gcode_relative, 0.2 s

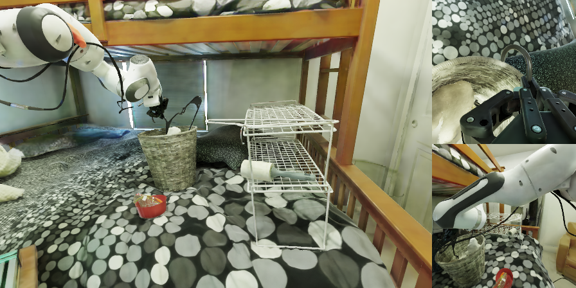R 669 583 309, 41 52 -74, 83 12 54, 8. Camera 219 -481 510, 57 77 -30, 80 -60 -1

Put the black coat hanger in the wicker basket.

G91 G1 X10.0 Y3.3 Z-4.4 A-0.9 B0.6 C-4.3 S0.6
